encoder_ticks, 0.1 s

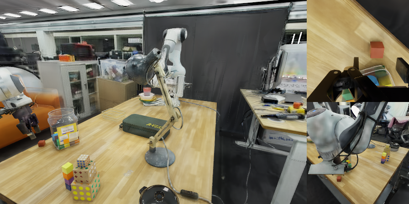R joints 33 41 10 -109 -39 145 116, 472 392 76, 18 -17 -97, 68 73 0, 61. Camera 155 -488 490, 83 46 -30, 49 -87 2
2427,2511,2158,807,1603,3697,3364,61

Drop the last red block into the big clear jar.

2431,2538,2152,832,1599,3701,3366,61
